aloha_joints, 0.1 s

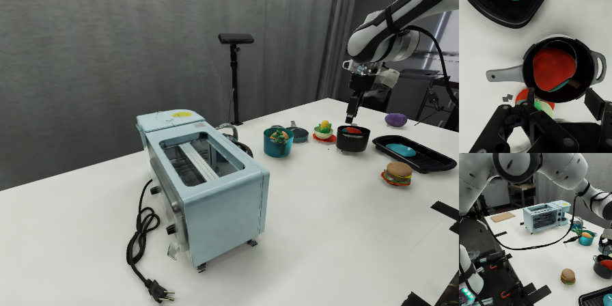R joints -18 45 -7 -82 7 129 -46, 672 -291 127, 3 -1 -100, -33 94 -1, 69. Camera 272 546 458, 71 -49 -50, -57 -82 -2
[-0.315, 0.781, -0.122, -1.434, 0.126, 2.246, -0.803, 0.82]

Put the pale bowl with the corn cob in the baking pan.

[-0.226, 0.756, -0.173, -1.482, 0.083, 2.348, -0.651, 0.33]
